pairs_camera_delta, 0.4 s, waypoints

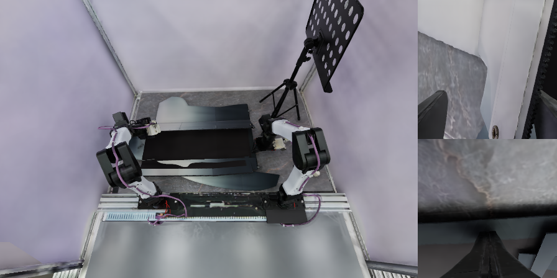R 256 70 1014, -4 56 83, 3 83 -56, 0. L -326 -66 1007, 51 -23 83, 20 97 15, 54. Camera 944, -3 -50 -87

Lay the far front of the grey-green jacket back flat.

R: position x=+2 y=+8 z=+9 rotation rx=-0.6 ry=+0.1 rz=-0.8 | L: position x=-10 y=+16 z=-3 rotation rx=+14.1 ry=-9.6 rz=+3.5 grip=-1
